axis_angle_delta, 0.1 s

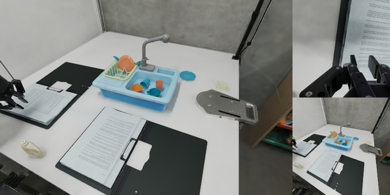R 433 294 96, 24 4 -97, 95 19 24, 28. Camera 223 -369 559, 67 29 -69, 39 -92 0

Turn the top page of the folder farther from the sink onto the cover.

position: -1.6 2.5 -1.2; rotation: 0.11 -0.25 -0.96 5.4; gripper: 2.8
